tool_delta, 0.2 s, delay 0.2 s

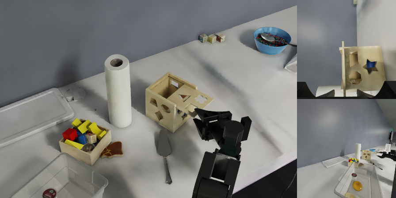R 164 940 942, -31 3 95, -2 100 -4, 45. Camera 1067, 0 67 74, 100 0 0

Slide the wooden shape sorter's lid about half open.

R500497499501499498502
